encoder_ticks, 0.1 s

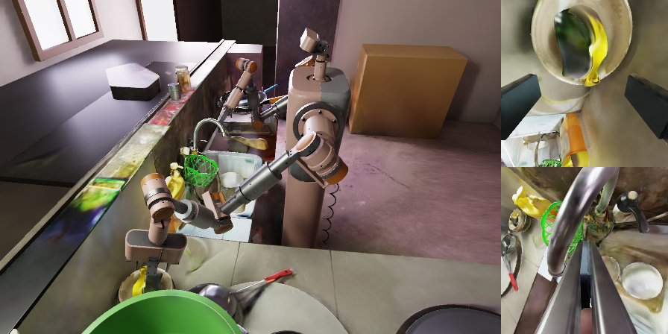R joints 145 -91 -100 -116 45 124 37, 409 -104 444, 43 55 -72, 34 -83 -44, 0. L joints -134 -84 53 -107 3 136 -68, 451 613 335, 33 -16 -93, 92 28 28, 78. Camera 92 1125 1059, 12 -82 -56, -99 -14 0
3698,1009,913,729,2555,3462,2471,0,519,1091,2651,827,2088,3594,1276,78

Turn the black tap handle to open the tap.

3698,1010,914,731,2558,3462,2470,0,519,1091,2651,827,2088,3594,1276,78
